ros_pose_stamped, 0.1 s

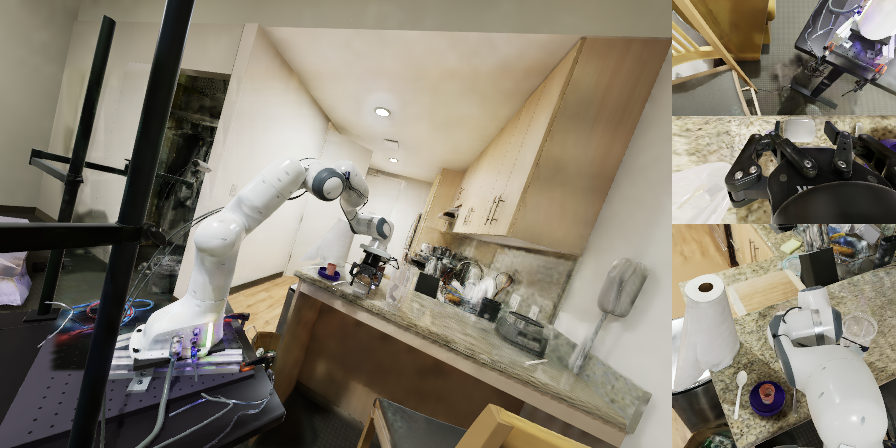R 555 -117 31, -42 -21 -88, -46 89 1, 74. Camera -208 -668 344, 68 73 -8, 71 -63 30
pose: {position: {x: 0.5553, y: -0.1174, z: 0.0312}, orientation: {x: 0.233, y: -0.942, z: 0.053, w: 0.238}}
gripper: {position: 0.0744}

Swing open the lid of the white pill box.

pose: {position: {x: 0.5587, y: -0.1183, z: 0.0309}, orientation: {x: 0.229, y: -0.929, z: 0.070, w: 0.281}}
gripper: {position: 0.0740}
